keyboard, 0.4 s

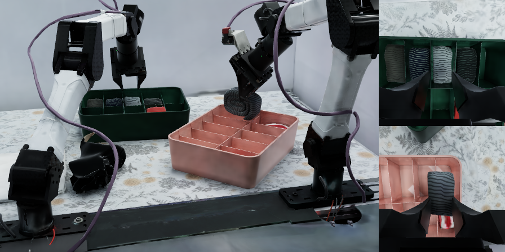R 149 392 1254, -53 73 42, 53 -10 84, 36. L -177 419 1419, -8 74 67, 99 -5 16, 44. Camera 539, 0 36 93, 100 0 0

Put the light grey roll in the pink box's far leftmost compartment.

R> w1 x3 L> x1
